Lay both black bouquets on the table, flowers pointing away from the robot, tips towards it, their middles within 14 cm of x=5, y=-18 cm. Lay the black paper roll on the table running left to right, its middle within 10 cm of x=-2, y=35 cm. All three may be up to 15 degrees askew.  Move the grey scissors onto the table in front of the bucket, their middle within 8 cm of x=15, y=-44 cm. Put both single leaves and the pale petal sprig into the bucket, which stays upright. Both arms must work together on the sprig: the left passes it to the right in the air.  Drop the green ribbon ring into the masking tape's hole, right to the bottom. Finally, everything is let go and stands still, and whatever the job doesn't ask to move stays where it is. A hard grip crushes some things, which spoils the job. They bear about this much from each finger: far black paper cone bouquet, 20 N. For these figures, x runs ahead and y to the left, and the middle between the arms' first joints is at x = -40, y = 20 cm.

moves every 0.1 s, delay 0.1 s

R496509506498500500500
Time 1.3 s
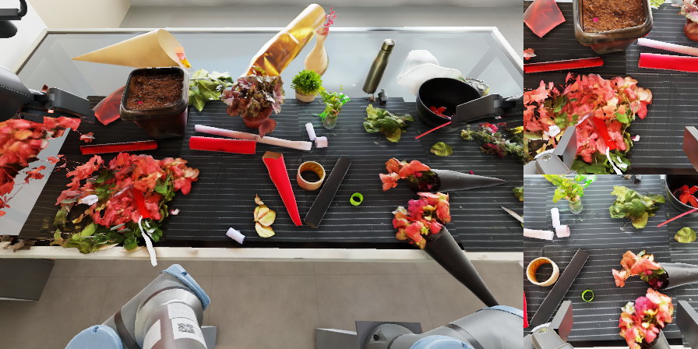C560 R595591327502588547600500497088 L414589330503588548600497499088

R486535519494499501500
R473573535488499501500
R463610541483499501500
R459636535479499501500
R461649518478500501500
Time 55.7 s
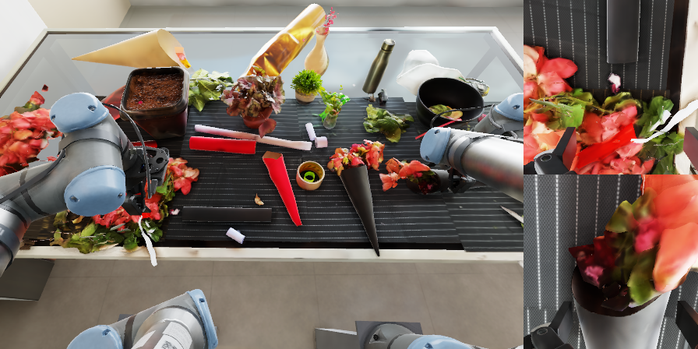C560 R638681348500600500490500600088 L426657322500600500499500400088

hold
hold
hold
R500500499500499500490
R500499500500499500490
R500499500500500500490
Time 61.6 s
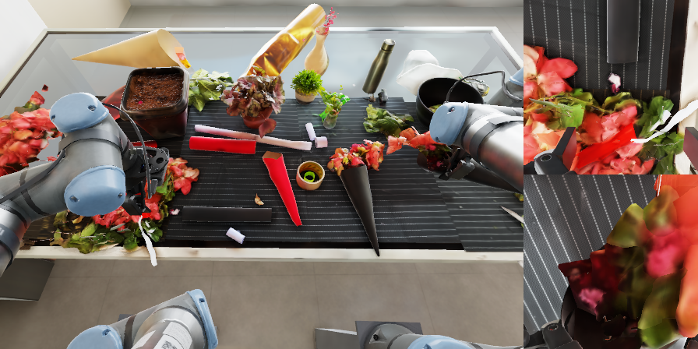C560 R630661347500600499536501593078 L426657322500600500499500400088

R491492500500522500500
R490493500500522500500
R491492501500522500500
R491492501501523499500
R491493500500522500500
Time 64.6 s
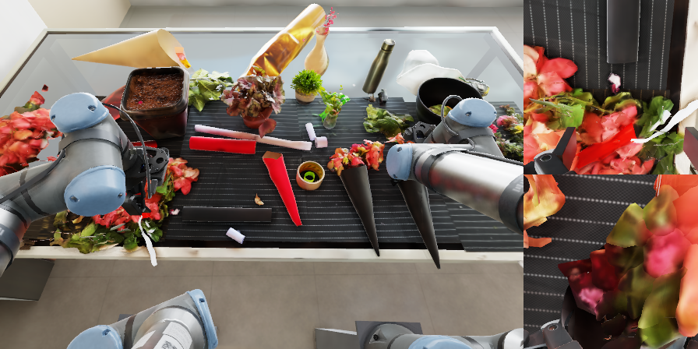C560 R614684347500600500599500512078 L426657322500600500499500400088

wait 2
R500506500
R500511499
R500515499
R500515499
R500510499
R500504499
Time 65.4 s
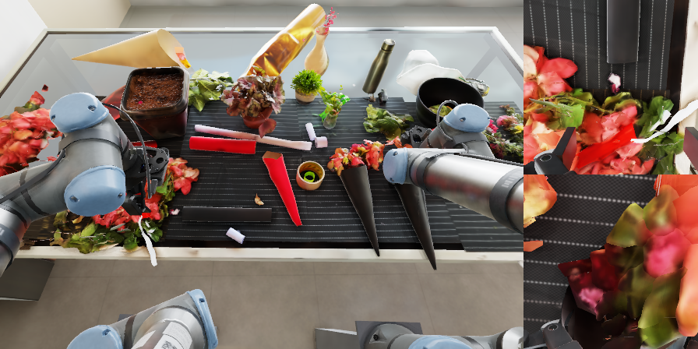C560 R614688347500600500599500512078 L426657322500600500499500400088

R500500499500500500510
R500500500500500500510
R500491500500500500510
R500481500
R500464500
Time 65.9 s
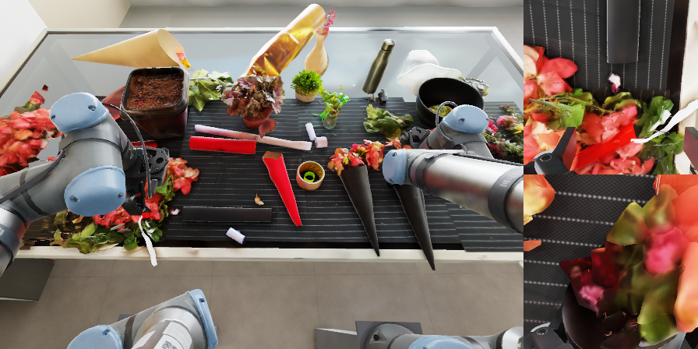C560 R614688347500600500599500512088 L426657322500600500499500400088

R500455500
R508449497500497500493
R516449494500493500493
R531457488500487500479
R539464484500483500485
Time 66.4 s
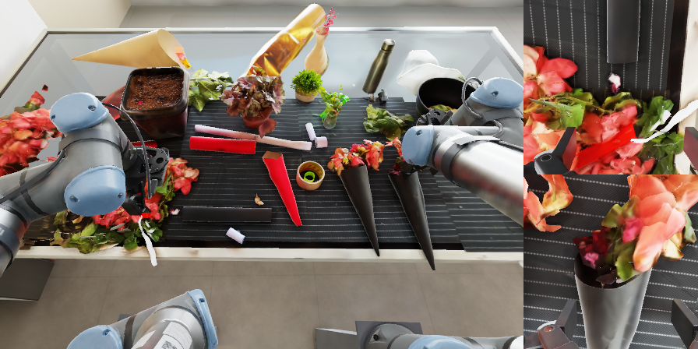C560 R616670346500600500599500516082 L426657322500600500499500400088

R543471482500482500473
R540471483500482500487
R531478487501486500482
R523483491500489500494
R511492496500495500494
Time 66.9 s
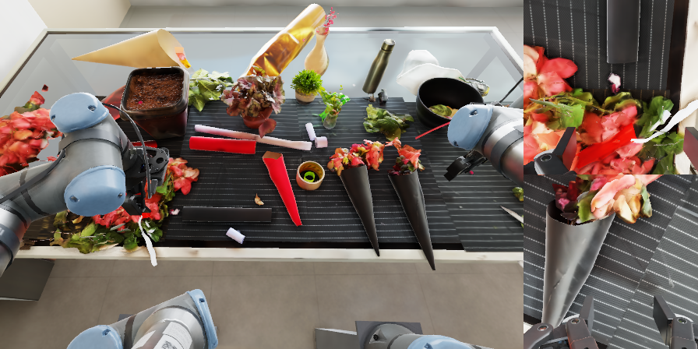C560 R634656339500600500591500541054 L426657322500600500499500400088

R505496498
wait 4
R503501500
R512504499500498500500
R526509498500496500500
R540514496500493500500
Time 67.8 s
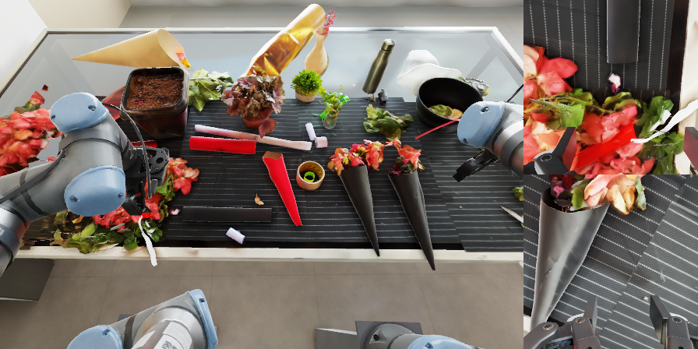C560 R639655337500600500589500546049 L426657322500600500499500400088

R551519493500491500500
R560523488500490500500
R567527482500489500500
R570529476500488500500
R570530471500488500500
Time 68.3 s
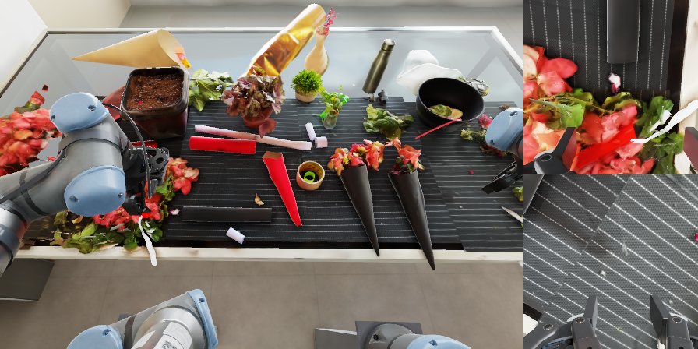C560 R664665332500600500581500559049 L426657322500600500499500400088

R568530467500488500500
R563530465500489500500
R555528465500490500500
R545524469500492500500
R534518475500494500500
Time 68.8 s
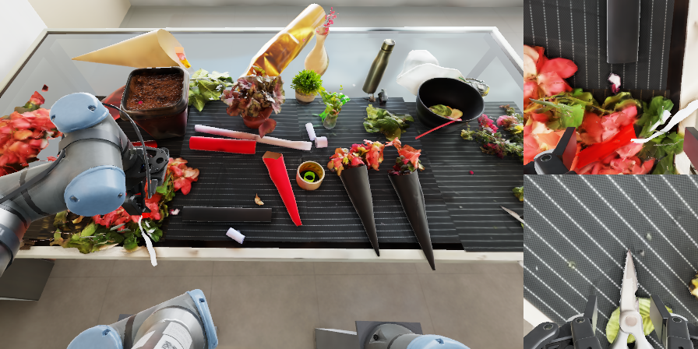C560 R690677318500600500570500571049 L426657322500600500499500400088

R522512484500496500500
R510506493
R503502498
hold
hold
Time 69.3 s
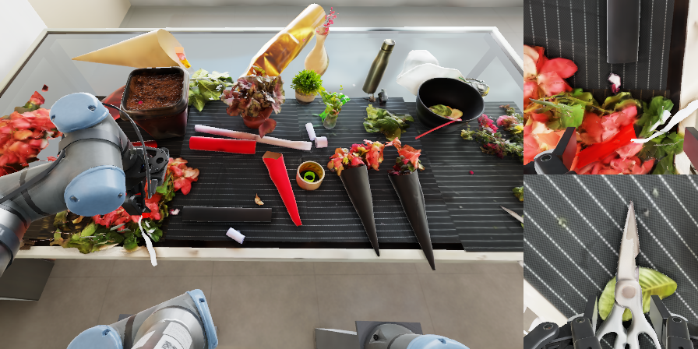C560 R700682311500600500566500575049 L426657322500600500499500400088

hold
R503504502500499501500
R506507503
R506511503
R504512501
R502513501
R500513500
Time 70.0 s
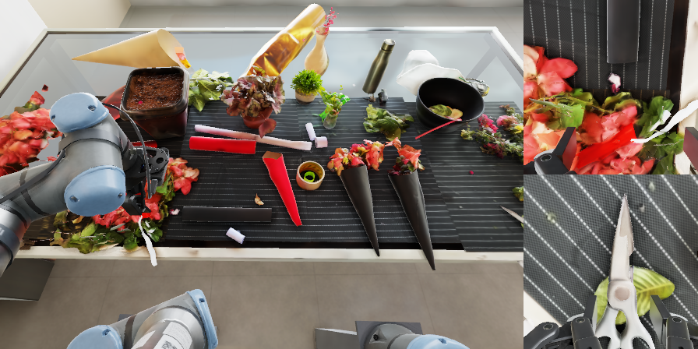C560 R702685312500600500566500576049 L426657322500600500499500400088

R499509500
R499505500
R499501500500499500469
R499501500500499500469
R499500500500499500470
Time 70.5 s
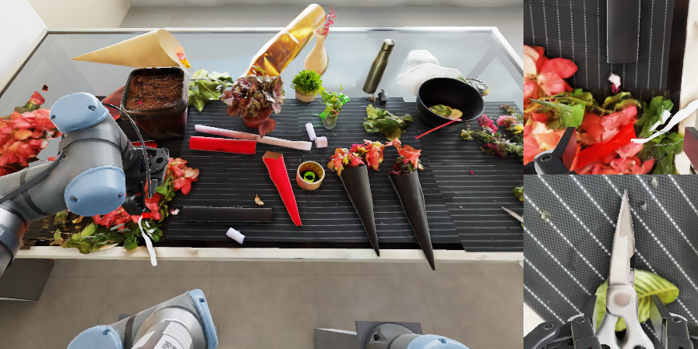C560 R702688312499600500565500576040 L426657322500600500499500400088

R500500500500500500485
R500491501500500500485
R499482501500500500485
R493470510500506500490
R487465519500511500490
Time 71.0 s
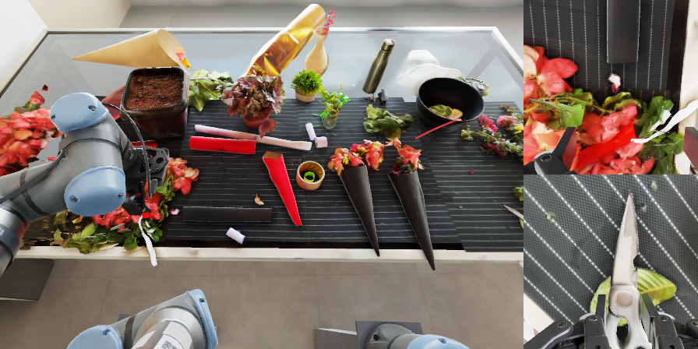C560 R701684312499600500565501576032 L426657322500600500499500400088

R482463526500516500490
R481464526500516500490
R484472521500513500490
R488478517500509500490
R494489508500504500490
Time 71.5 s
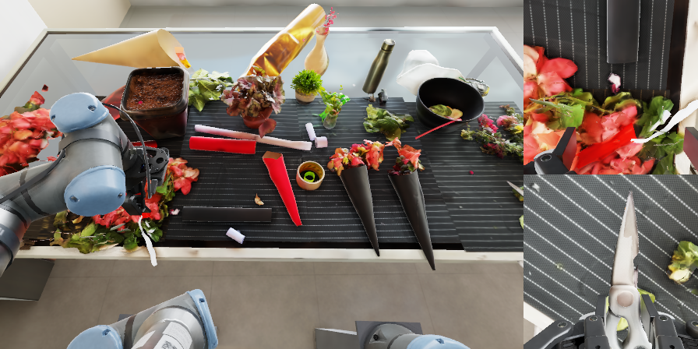C560 R694670322499600500580501560032 L426657322500600500499500400088

R498494504
hold
hold
R493505513
R476519545500501500490
R451538582500502499490
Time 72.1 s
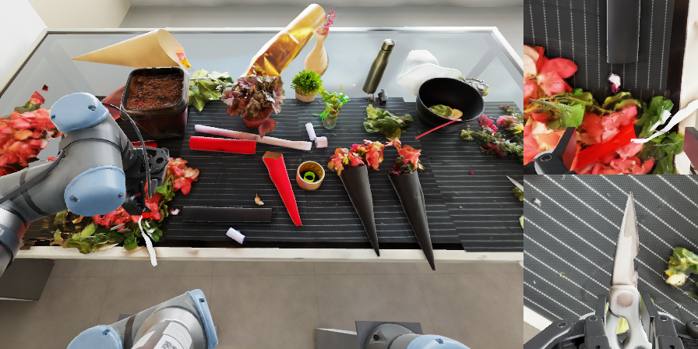C560 R691669326499600500582501558032 L426657322500600500499500400088

R430551601500503499490
R424551592
R441537563500502500490
R470518529
R492505508
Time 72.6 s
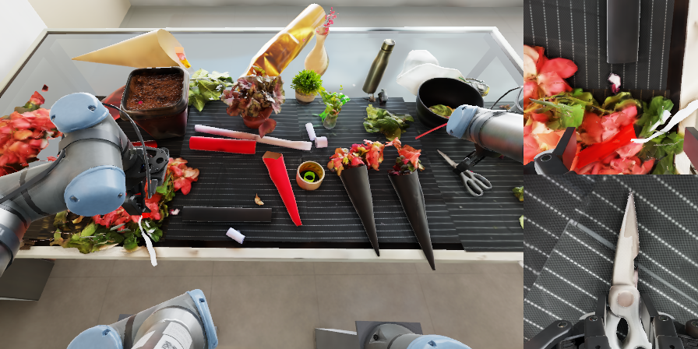C560 R664687361500600500583500555032 L426657322500600500499500400088

hold
hold
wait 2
R500500500500500500516
R500500500500500500516
R500492500500500500516
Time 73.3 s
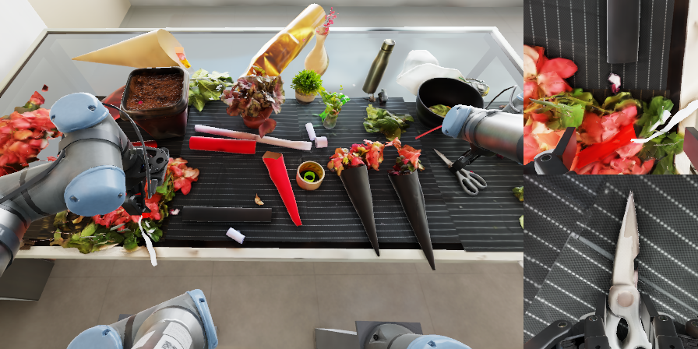C560 R663688363500600500584500555036 L426657322500600500499500400088

R501484500500500500509
R508475489500505500509
R515472479501510500509
R521473470501515500518
R521475469500515500509
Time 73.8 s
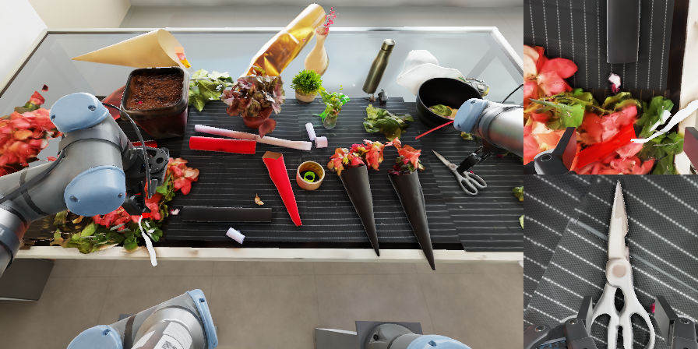C560 R667680358500600500588500548057 L426657322500600500499500400088

R517481475500512500513
R513485481500509500505
R506493490500504500500
R503496494
hold
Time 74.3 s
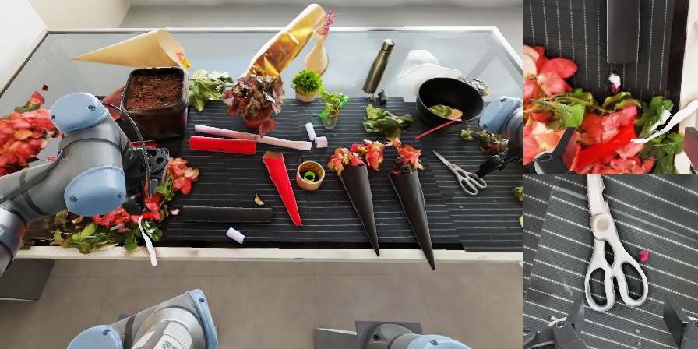C560 R673673350500600500594500535070 L426657322500600500499500400088

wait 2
R510503489500505500500
R535512464500515500500
R563524432500528500500
R576532408500536500500
R568531405499535500500
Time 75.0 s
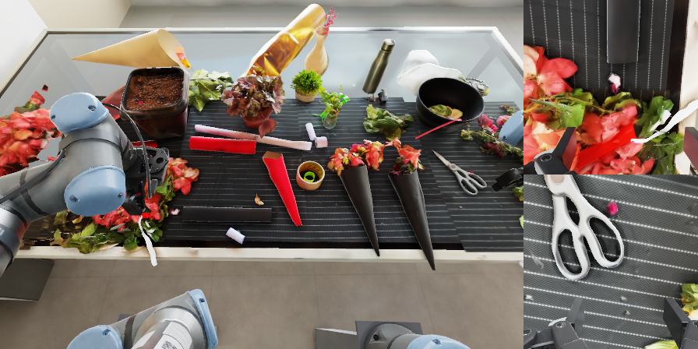C560 R684676339500600501598500520070 L426657322500600500499500400088

R545522429499525500500
R521511464499512500500
R505504491500504500500
hold
hold
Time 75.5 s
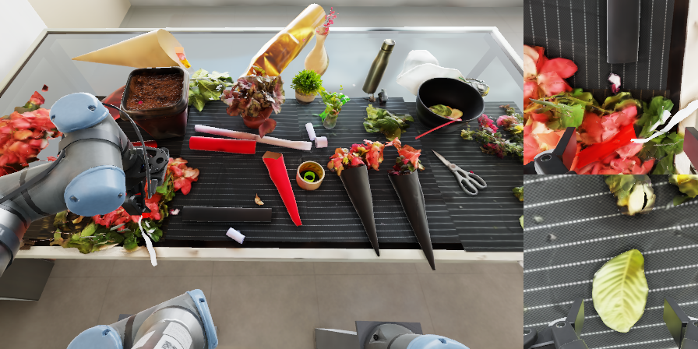C560 R703685312500600500599500485070 L426657322500600500499500400088

R499502499
R499502499
hold
hold
hold
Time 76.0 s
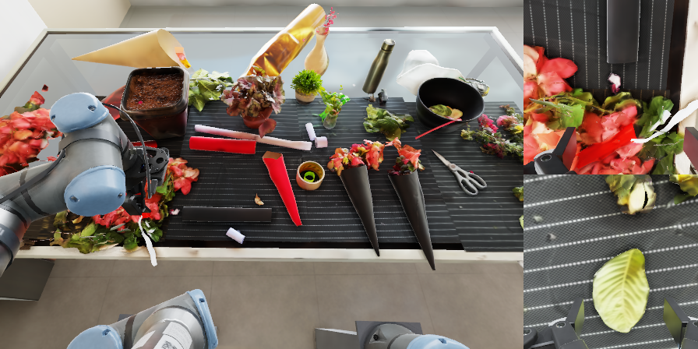C560 R702685312500600500599500485070 L426657322500600500499500400088

R500504501
R499507502500501501500
R499510502500502501500
R499510502
R500510502
R499510501
R500507500
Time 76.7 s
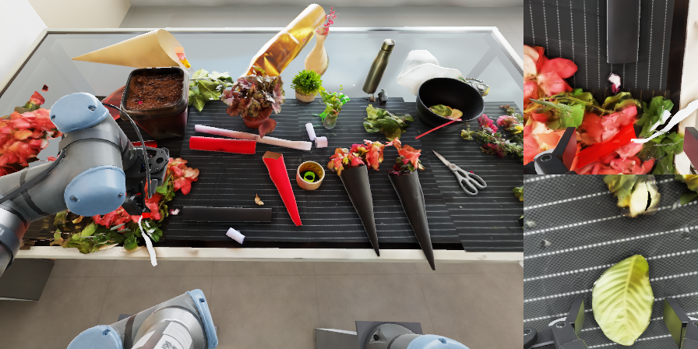C560 R702689313499600500599501483070 L426657322500600500499500400088

R500503500
hold
hold
R500499500500501500478
R500499500500501500478
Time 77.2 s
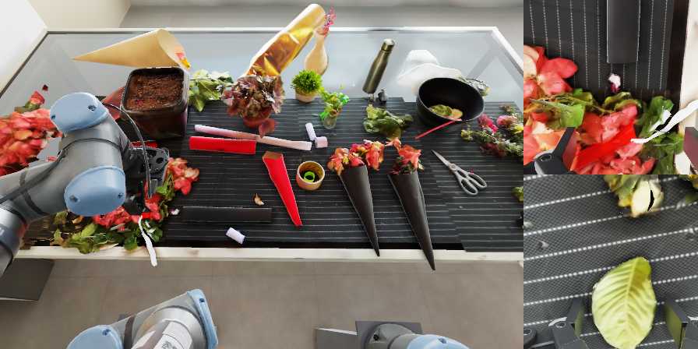C560 R702691313499600500599501483070 L426657322500600500499500400088

R500499500500501500478
R500500500500500500493
R500489501500500500493
R499479501501499500493
R495466515502497499490
